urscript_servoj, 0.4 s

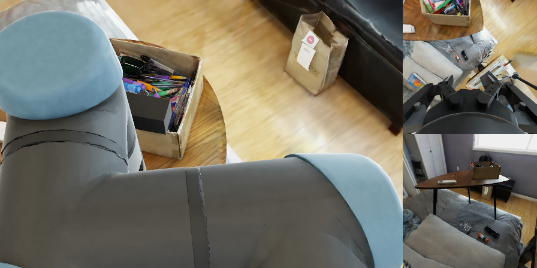R joints -205 -117 116 -88 -90 18, 326 -2 308, -2 2 -100, -68 -73 0, 85. Camera 148 -1 788, 42 -25 -87, -52 -85 0
servoj([-3.5801, -2.0400, 2.0314, -1.5444, -1.5625, 0.3151])
rq_move(0)

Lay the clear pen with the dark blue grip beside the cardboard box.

servoj([-3.5774, -1.8593, 1.9299, -1.6254, -1.5638, 0.3391])
